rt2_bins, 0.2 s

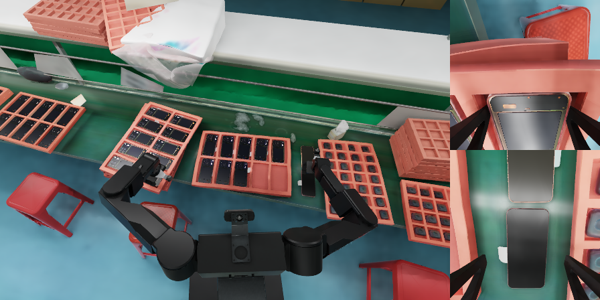R 476 -439 96, 25 -4 -97, -17 -99 0, 88. L 473 424 81, 5 10 -99, -91 41 0, 80. Camera -149 40 1312, 54 0 -84, -3 -100 -2

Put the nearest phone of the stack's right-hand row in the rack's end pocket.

0 128 128 128 128 128 128 25 128 128 128 128 128 128 57
